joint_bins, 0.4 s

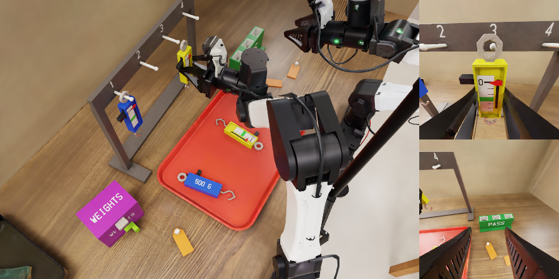R joints -5 29 28 -19 2 0, 262 -277 244, 93 -12 -35, -12 -99 1, 55. L joints -47 115 63 52 -52 0, 442 -32 229, 100 9 0, 9 -100 0, 36. Camera 110 415 794, 26 -44 -86, -86 -51 0

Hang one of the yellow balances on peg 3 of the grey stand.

128 128 128 128 128 128 152 129 128 128 128 129 128 70
